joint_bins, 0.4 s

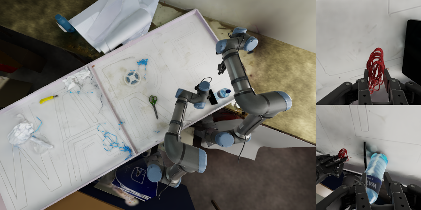R joints -105 -124 -63 -121 98 -24, 500 -538 200, -56 29 -78, 0 -94 -34, 33. L joints -134 -130 -75 -71 71 -35, 347 -341 65, -31 -17 -94, -12 -97 22, 28. Camera 376 98 1149, 10 -4 -99, -41 -91 -1

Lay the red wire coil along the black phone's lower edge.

128 128 128 128 128 128 97 125 122 135 127 128 125 27
